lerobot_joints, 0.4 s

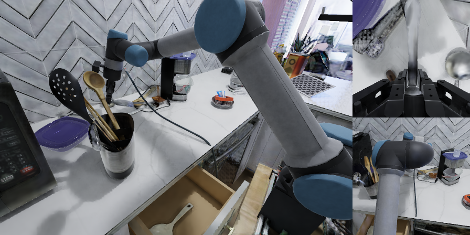R joints -176 -42 62 -118 -77 -55, 800 249 91, 12 23 -97, 87 -50 -1, 18. Camera 75 566 464, 57 -63 -53, -72 -70 6
{"j1.pos": -175.8, "j2.pos": -42.2, "j3.pos": 62.3, "j4.pos": -117.9, "j5.pos": -77.1, "j6.pos": -54.9, "grip.pos": 21}

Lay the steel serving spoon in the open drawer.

{"j1.pos": -173.9, "j2.pos": -47.2, "j3.pos": 65.9, "j4.pos": -116.1, "j5.pos": -83.9, "j6.pos": -37.6, "grip.pos": 0}
